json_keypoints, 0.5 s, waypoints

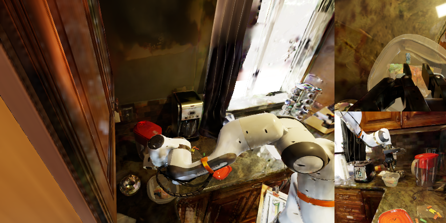R 590 154 145, 0 -24 -97, -96 27 -6, 21. Camera 303 596 922, 45 -70 -56, -84 -54 0
{"arm": {"points": [590.4, 183.2, 261.3, 609.7, 148.9, 146.1, 570.3, 159.9, 143.5]}}

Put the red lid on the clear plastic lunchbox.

{"arm": {"points": [493.6, 71.0, 243.5, 499.9, 35.4, 126.8, 474.1, 73.6, 122.9]}}
